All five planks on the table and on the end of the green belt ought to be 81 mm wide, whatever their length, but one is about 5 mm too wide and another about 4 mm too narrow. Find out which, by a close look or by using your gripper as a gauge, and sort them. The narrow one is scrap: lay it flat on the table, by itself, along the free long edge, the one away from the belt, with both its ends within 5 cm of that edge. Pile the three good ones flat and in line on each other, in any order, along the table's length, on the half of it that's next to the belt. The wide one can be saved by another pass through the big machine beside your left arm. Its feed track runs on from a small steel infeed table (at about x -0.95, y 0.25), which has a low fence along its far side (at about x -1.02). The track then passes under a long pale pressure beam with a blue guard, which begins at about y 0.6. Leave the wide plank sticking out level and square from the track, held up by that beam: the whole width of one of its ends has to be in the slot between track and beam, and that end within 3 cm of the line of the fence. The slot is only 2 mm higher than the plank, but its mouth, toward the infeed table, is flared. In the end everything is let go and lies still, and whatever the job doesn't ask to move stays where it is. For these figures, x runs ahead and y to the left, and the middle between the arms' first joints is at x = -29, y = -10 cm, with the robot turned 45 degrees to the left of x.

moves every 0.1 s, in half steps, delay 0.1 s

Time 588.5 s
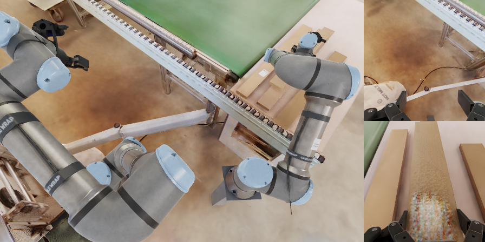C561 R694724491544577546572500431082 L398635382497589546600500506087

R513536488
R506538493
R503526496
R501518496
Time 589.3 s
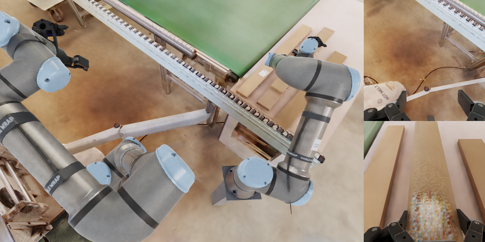C561 R697729489544577547573500431082 L398635382497589546600500506087

R498504498500500500505
R498504498
R498504498
hold
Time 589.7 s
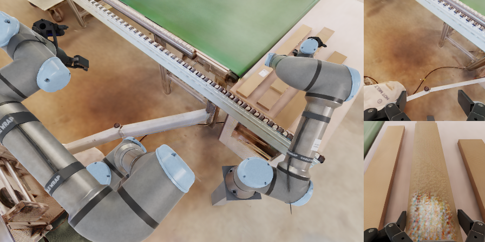C561 R697729489544576547573500432087 L398635382497589546600500506087

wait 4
R500488500
R500478500
R493460503
R488440508
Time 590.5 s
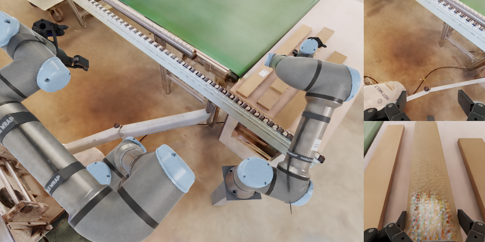C561 R697729489544577547573500431087 L398635382497589546600500506087

R467444520
R449450530
R417466548
R389478563
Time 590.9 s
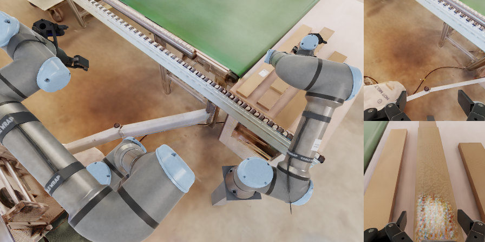C561 R693723491544577547573500431087 L398635382497589546600500506087

R373488572
R364494576
R373496572
R387496565
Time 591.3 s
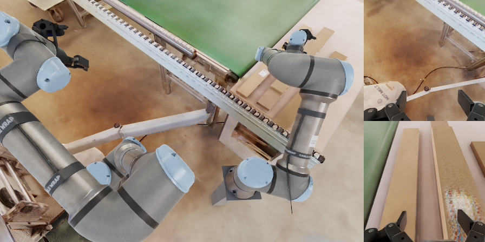C561 R679722498544577546573500431087 L398635382497589546600500506087

R412498551
R435500538
R458498526
R476496516
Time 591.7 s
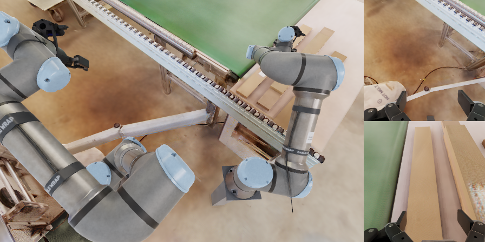C561 R668723504544577547573500431087 L398635382497589546600500506087

R488496510
R494496507
R497496505
R499496504
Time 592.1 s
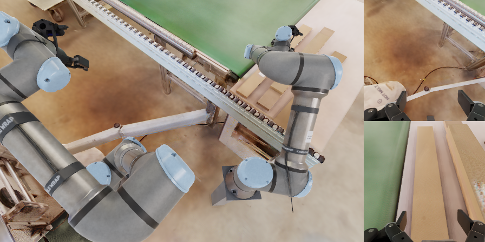C561 R665723506544577547573500431087 L398635382497589546600500506087

R499496504
R500496502
hold
hold
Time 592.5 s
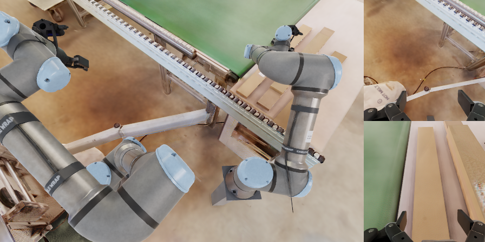C561 R665722506544577547573500431087 L398635382497589546600500506087

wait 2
R504510503
R505520505
R511550515
R516574522
R514586519
R513590517
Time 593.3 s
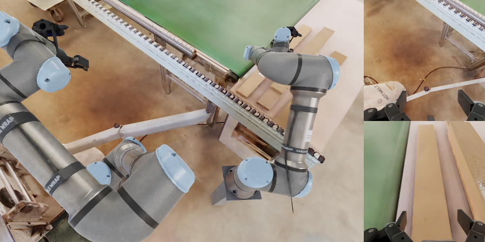C561 R666727508544577547573500431087 L398635382497589546600500506087

R508578510
R505566505
R504544503
R502526500
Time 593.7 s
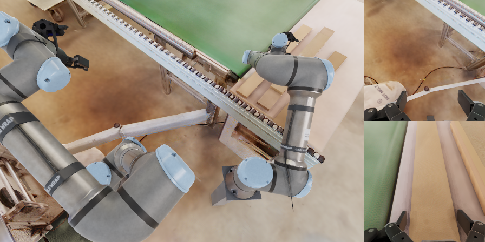C561 R667736509544577547573500431087 L398635382497589546600500506087

R502514500500500500460
R502506500500500500460
R502494500500500500460
R502486500
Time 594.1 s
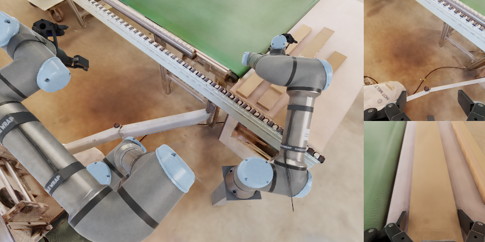C561 R667738509544577547573500431082 L398635382497589546600500506087

R503462496500500500460
R503440496500500500460
R502414498500500500460
R500398498
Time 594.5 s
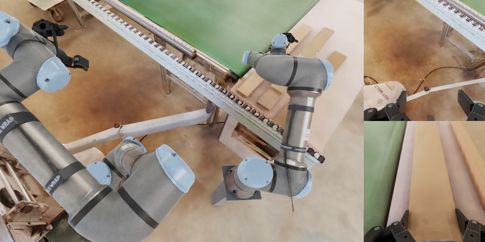C561 R668736509544577547573500431078 L398635382497589546600500506087

R500400498
R500406498
R500422500
R502438500
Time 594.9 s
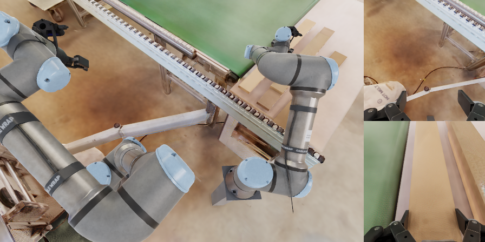C561 R667725509544577546573500431078 L398635382497589546600500506087

R502454502
R502468500
R502478502
R502484500
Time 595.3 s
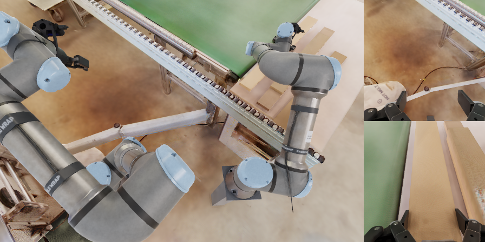C561 R667720509544577546573500431078 L398635382497589546600500506087

R502486502
R502488502
R502490502
R500492500
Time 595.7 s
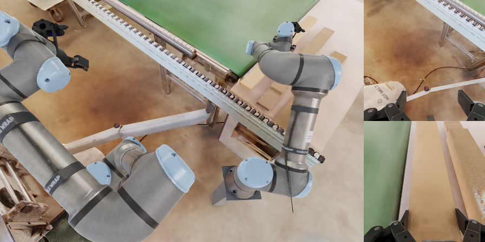C561 R668719509544577546573500431078 L398635382497589546600500506087

R500496500
hold
hold
hold
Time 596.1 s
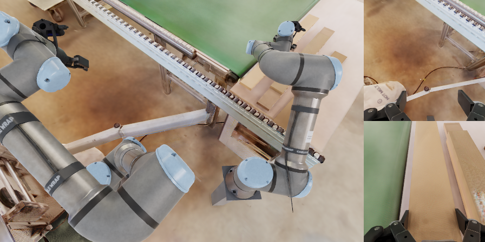C561 R668718509544577547573500431078 L398635382497589546600500506087

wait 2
R500504500
R500504498
R500504498
R500504498
R506504493
R513504486
R533502470
R550500453
R580496429
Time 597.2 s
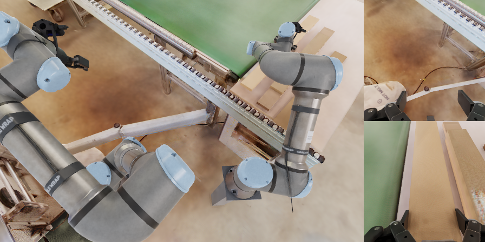C561 R669719507544577546573500431078 L398635382497589546600500506087

R602494409
R625494387
R643494370
R653494360
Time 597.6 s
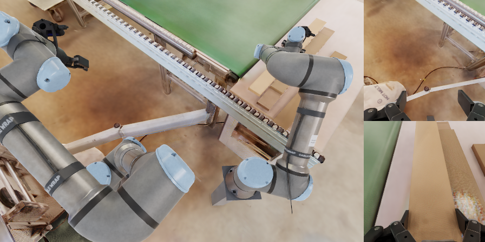C561 R681719497544577546573500431078 L398635382497589546600500506087

R661494353
R663494350
R664494348
R664494348
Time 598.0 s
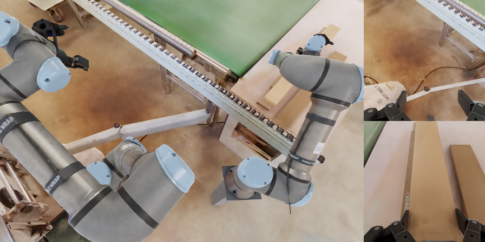C561 R700719480544577546573500431078 L398635382497589546600500506087

R664494348
R666494348
R666494348
R663494350
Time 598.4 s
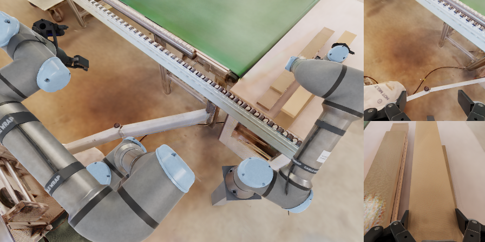C561 R719719462544577546573500431078 L398635382497589546600500506087

R661494351
R650494365
R640496375
R620508394
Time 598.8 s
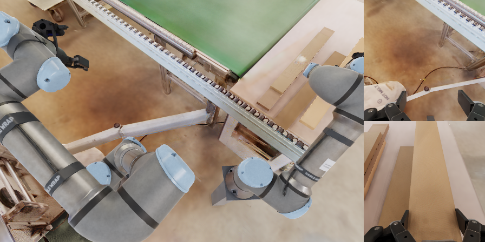C561 R738719444544577546573500431078 L398635382497589546600500506087

R602518411
R577540434
R557560452
R537578471
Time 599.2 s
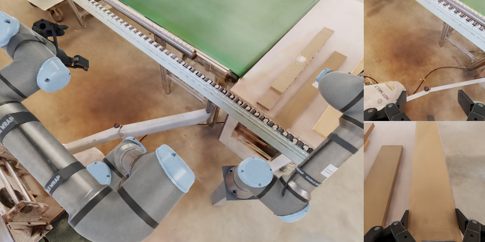C561 R751722432544577546573500431078 L398635382497589546600500506087

R524588484
R514582493
R506572499
R504554501
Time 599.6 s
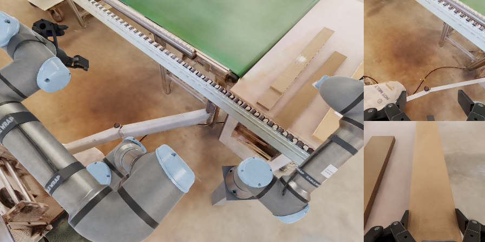C561 R754732429544577546573500431078 L398635382497589546600500506087

R504540503
R504524503
R504514503
R504506503502498498514
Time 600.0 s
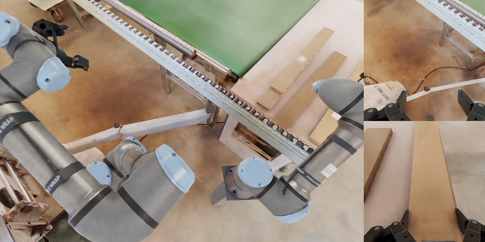C561 R754738429544577546573500431078 L398635382497589546600500506087

R504500503502498498509
R503498505502500498509
R501496504502500498509
R502498502500500498508
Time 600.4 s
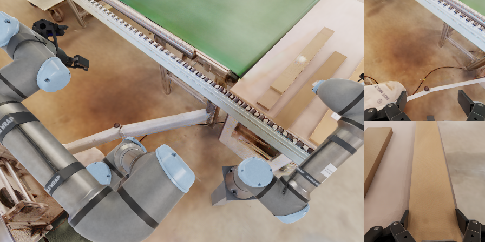C561 R754738429544577547573500432083 L398635382497589546600500506087

hold
hold
hold
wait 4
R503500496
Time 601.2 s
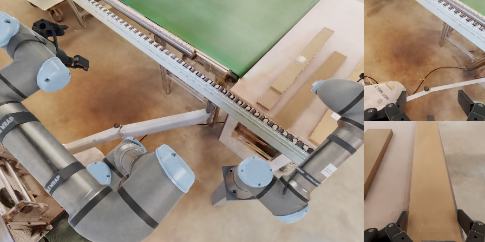C561 R755738429545576547573499432087 L398635382497589546600500506087

R508500491
R513500488
R515498485
R513500488
R510500492
R507500493
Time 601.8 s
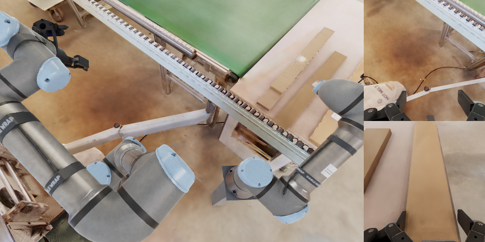C561 R756738428544576547573499432087 L398635382497589546600500506087

R505500495
R503500496
R503500496
hold
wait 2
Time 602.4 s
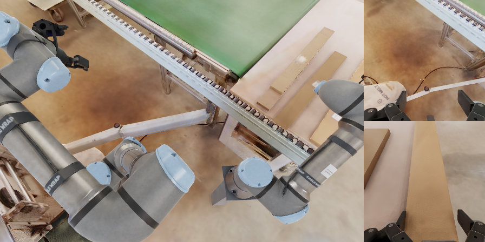C561 R756738428544576547573500432087 L398635382497589546600500506087

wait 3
R497490504
R494482507
R492462509
R490444508
R473438511
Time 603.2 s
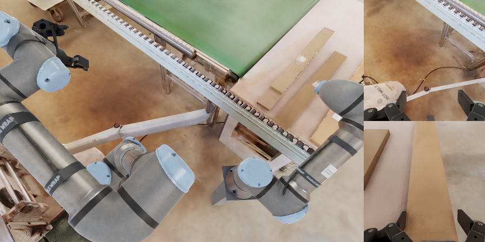C561 R757737428545576547573499432087 L398635382497589546600500506087

R459442512
R423454517
R395462524500502502500
R359468530
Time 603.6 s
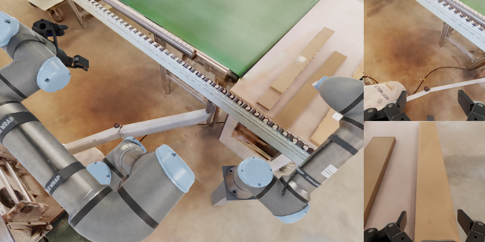C561 R752730429545576547573499432087 L398635382497589546600500506087

R333470537
R314470540500504500500
R306472540
R315472538
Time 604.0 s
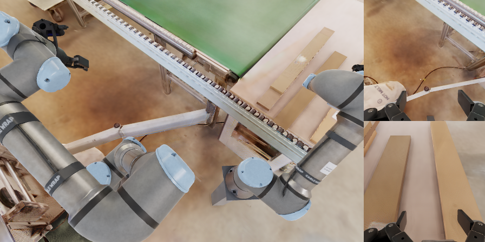C561 R734726434545576546572500431087 L398635382497589546600500506087

R325474536500504500500
R349478528
R370482525
R402486519
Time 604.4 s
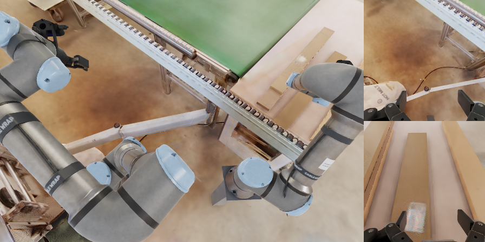C561 R714723438546576546571499430087 L398635382497589546600500506087

R428490514
R453492509
R471496504
R483496503
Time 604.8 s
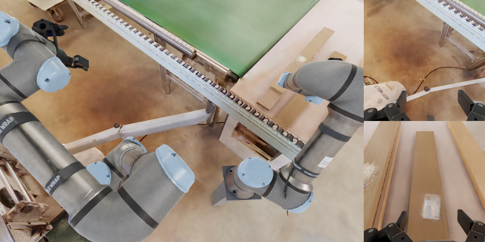C561 R704722440546576545571500429087 L398635382497589546600500506087

R490498500
R494498499
R494498499
R496500499
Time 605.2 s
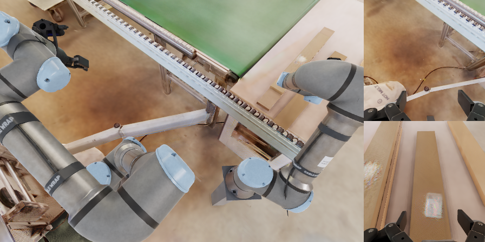C561 R703722440546576545571500429087 L398635382497589546600500506087

hold
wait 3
R500504502498502500500
R500508502495500497500
R499522504490500490500
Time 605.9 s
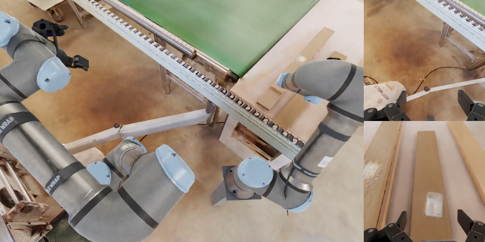C561 R702722440546576545571499429087 L398635382497589546600500506087

R499534506483500484500
R498542508479500481500
R500546510480500480500
R500538510483500482500
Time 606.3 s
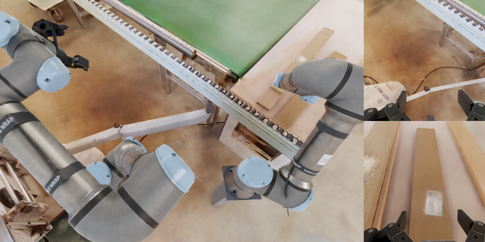C561 R702725440550577541570492429087 L398635382497589546600500506087

R500530510487500485500
R500528508492500490500
R501530506495500495500
R503534505
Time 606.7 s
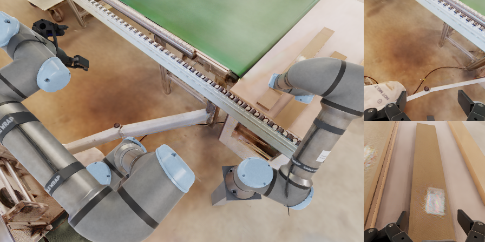C561 R702729441555576536569483430087 L398635382497589546600500506087

R504538503
R506534501
R506528499
R509520496
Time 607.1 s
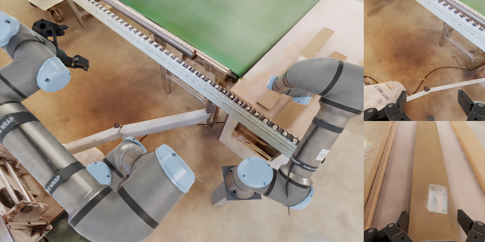C561 R702734441555576535569482430087 L398635382497589546600500506087

R514512493
R514508491505500503500
R514508491507500507500
R514508491512500511500
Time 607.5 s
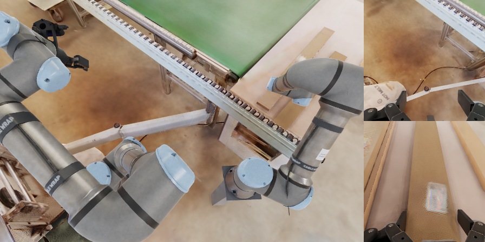C561 R703735440555576536569483430087 L398635382497589546600500506087

R515510489514500513500
R513512488515500515500
R513514488517500518500
R510514490515500515500
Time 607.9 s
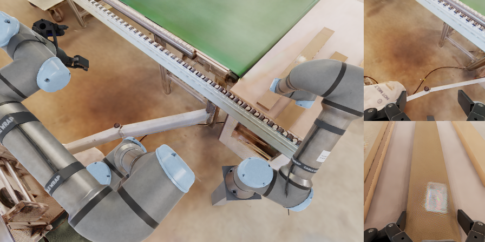C561 R704736440551576540570490430087 L398635382497589546600500506087

R508514491513500515500
R506514493508500510500
R503514496505500507500
R503512496
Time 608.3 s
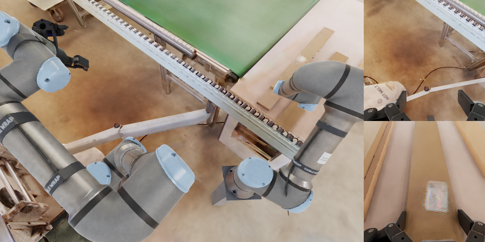C561 R705737439547576545571498429087 L398635382497589546600500506087

R500508498
R502504498502500502460
R502502498500500500460
R502496500500500500460
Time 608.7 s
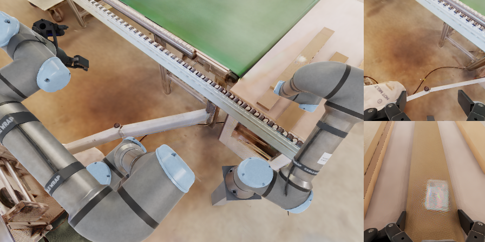C561 R705738438546577545571500429087 L398635382497589546600500506087

R502490500
R502474500
R502458500
R502444500
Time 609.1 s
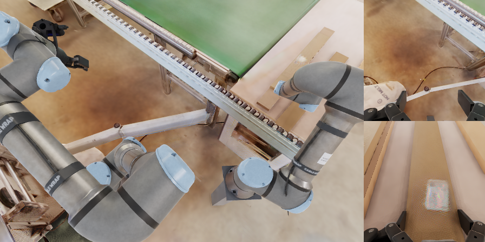C561 R705737438545577545571500429087 L398635382497589546600500506087

R502438500
R502446500
R502456500
R502470500
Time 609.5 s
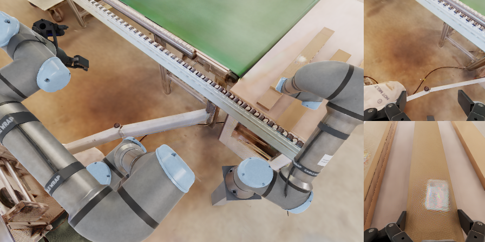C561 R705731438545577545571500429087 L398635382497589546600500506087

R502480500
R502488500
R502490500
R502494500
